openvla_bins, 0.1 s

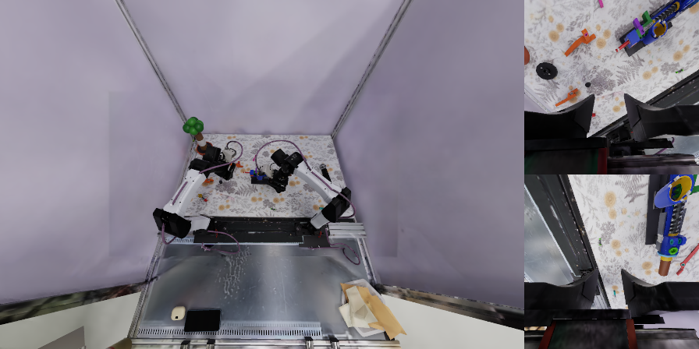R 91 72 857, -37 52 77, 20 -77 61, 50. L -201 -9 890, 33 -1 94, 83 48 -29, 60. Camera 972, 0 -50 -87

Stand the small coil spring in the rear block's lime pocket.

124 139 132 129 135 123 146 128 128 128 128 128 128 175
